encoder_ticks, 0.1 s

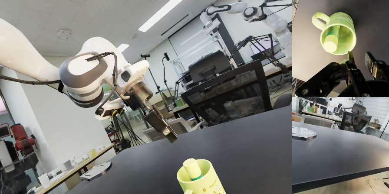R joints 31 17 -58 -133 7 152 31, 496 -281 177, 8 -24 -97, 88 48 -5, 26. Camera 177 -497 281, 80 59 5, 55 -71 -44
2405,2240,1391,537,2124,3781,2405,26

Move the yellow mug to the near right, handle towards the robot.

2408,2231,1388,533,2119,3779,2406,26
